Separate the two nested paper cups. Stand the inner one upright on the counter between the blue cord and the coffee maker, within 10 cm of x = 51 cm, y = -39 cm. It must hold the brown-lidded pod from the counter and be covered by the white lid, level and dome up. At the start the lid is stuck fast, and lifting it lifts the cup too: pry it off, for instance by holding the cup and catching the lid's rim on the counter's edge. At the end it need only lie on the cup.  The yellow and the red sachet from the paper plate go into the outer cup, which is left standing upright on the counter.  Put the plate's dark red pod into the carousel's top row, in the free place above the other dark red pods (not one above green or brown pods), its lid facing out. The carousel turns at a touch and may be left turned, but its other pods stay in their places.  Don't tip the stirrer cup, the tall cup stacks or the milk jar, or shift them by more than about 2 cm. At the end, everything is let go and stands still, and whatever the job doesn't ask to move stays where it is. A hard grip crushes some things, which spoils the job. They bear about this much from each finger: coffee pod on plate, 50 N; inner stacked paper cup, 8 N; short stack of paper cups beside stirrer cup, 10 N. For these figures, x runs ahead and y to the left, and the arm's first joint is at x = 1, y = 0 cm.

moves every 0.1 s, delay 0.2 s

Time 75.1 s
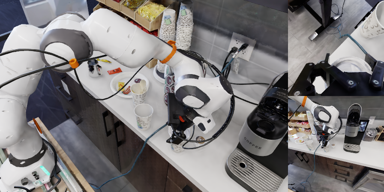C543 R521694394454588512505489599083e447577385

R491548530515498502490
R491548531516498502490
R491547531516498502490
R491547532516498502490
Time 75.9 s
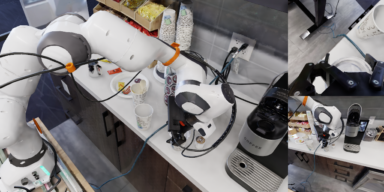C543 R521693395455586522505478597083e447577382

R493550528513499502490e520523501
R494551528512499502490
R493555531514499502490e522526502
R495553529513499502490
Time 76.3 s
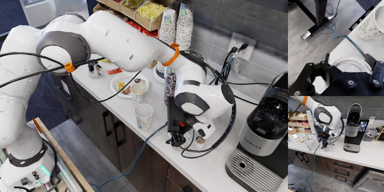C543 R520693394454586522504478597083e447576382

R495557532513499502490e523527502
R496559531513499502490e523527502
R497563532513499502490e523527503
R500500500500500500490
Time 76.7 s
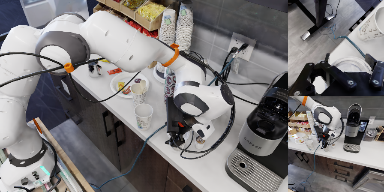C543 R519694393454586522504478597083e447576381

R500500500500500500490
R499504503
R502502503
R504500503
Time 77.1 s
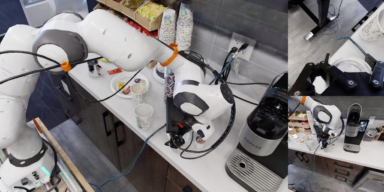C543 R518693391454587519505481598083e446575381

R505499503
R506499503
R505499503
R505499503
R505498503
R505498503
R504499502
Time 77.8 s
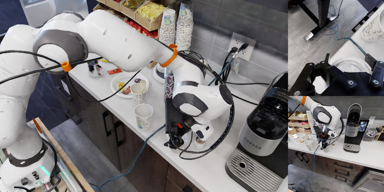C543 R518693391454587519505481598083e446575381

R503499502
R502500502
hold
hold
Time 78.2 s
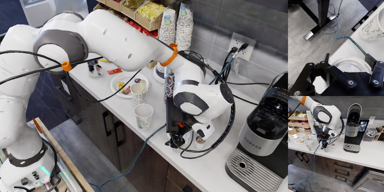C543 R519693391455587519504481598083e446575381

hold
R498499499
R498499499
R498498499
